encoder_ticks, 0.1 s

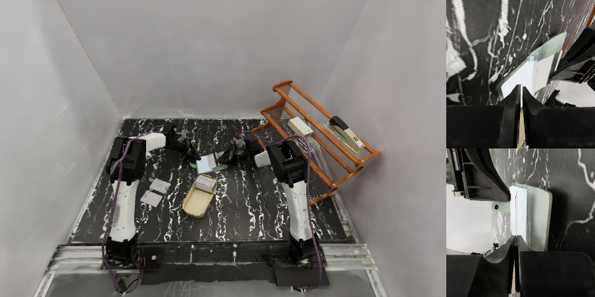R joints 18 135 72 32 -52 56, 428 -11 31, 27 91 -32, 7 -35 -94, 1. L joints -9 136 95 -25 47 -32, 452 92 23, 17 -76 -63, 14 -61 78, 0. Camera -110 -20 812, 62 -2 -79, -1 -100 1
2247,3580,2871,2413,1458,2683,1,1940,3600,3128,1763,2580,1687,0

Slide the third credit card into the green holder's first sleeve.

2247,3590,2866,2447,1452,2701,0,1940,3600,3128,1763,2580,1687,0
